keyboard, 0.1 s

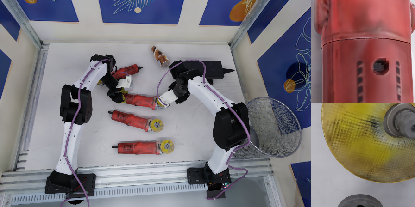R 171 843 403, -5 99 14, -59 -14 79, 26. L -80 893 414, 56 77 -31, -15 -28 -95, 50. Camera 925, 8 91 40, 100 -9 0

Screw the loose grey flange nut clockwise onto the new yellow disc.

R> a10 r7 w2 q1 x26 L> x41
